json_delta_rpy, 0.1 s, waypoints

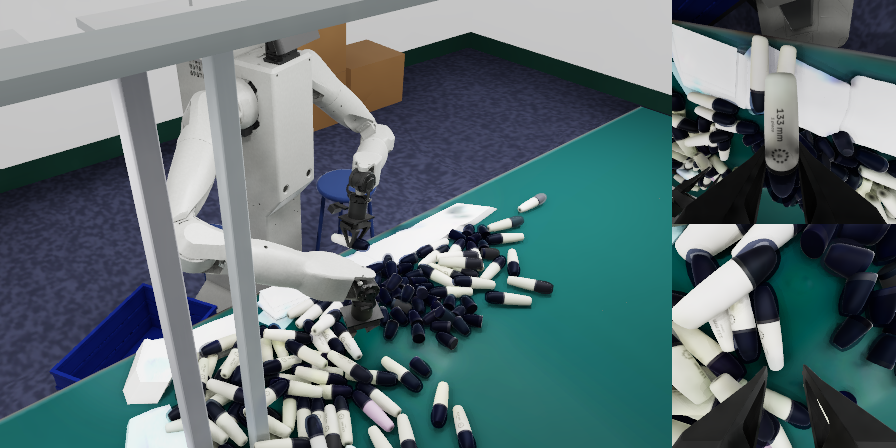R 539 -253 83, -16 16 -97, 59 81 4, 42. L 333 25 135, 2 -23 -97, 12 97 -23, 35. Camera 1203 -1325 1304, -47 68 -56, 82 57 0

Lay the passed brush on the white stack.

{"right": {"position": {"x": -4.3, "y": -17.0, "z": -16.0}, "rotation": {"roll": -3.2, "pitch": -5.2, "yaw": 8.2}, "grip": 0.46}, "left": {"position": {"x": -18.4, "y": 14.4, "z": -43.5}, "rotation": {"roll": 2.8, "pitch": 4.4, "yaw": -4.1}, "grip": 0.27}}
